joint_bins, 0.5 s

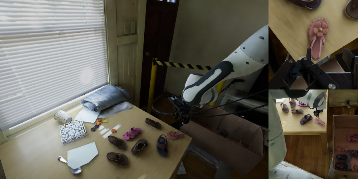R joints 13 34 -3 -122 21 156 97, 561 105 125, 1 14 -99, 97 -26 -2, 62. Camera 176 702 754, 73 -45 -52, -51 -86 3

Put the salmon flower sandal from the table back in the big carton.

132 133 130 133 126 129 127 177
